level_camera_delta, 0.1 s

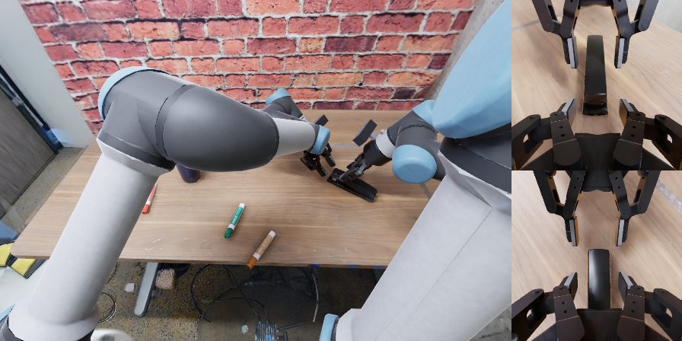R 294 569 522, -34 91 25, 60 1 80, 48. L 238 591 562, 61 64 -47, -61 -1 -79, 52. Camera 639, -1 73 68, 100 1 0

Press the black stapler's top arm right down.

R497493505501500500499 L493484509501500499501
